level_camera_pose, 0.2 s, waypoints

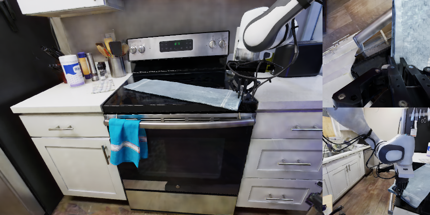R 342 309 658, 0 100 0, -83 0 56, 9. Camera 325, -3 45 89, 100 8 0
R585577415500600500417500556009

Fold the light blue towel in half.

R589568415500600500417500555000
